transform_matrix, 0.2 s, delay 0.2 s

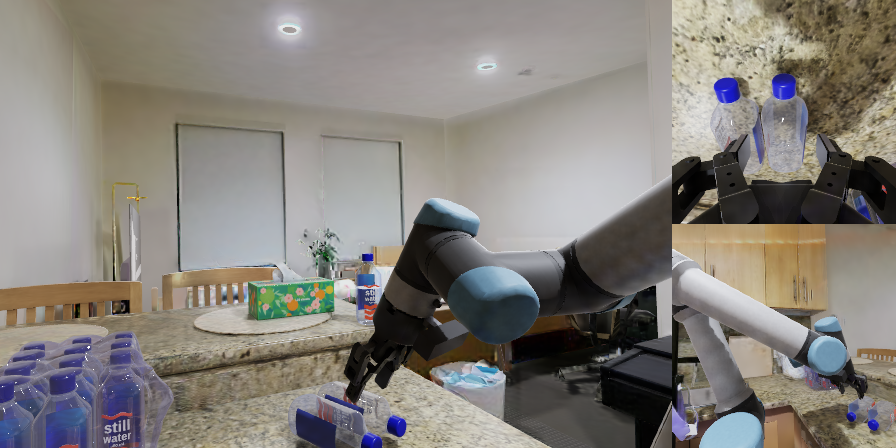R 429 -29 120, 49 1 -87, 0 100 0, 59. Camera 35 426 357, 71 -70 2, -70 -71 -2
matrix: -0.869 -0.004 0.494 0.429 -0.002 1.000 0.005 -0.029 -0.494 0.004 -0.869 0.120; gripper: 0.059

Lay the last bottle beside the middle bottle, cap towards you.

done
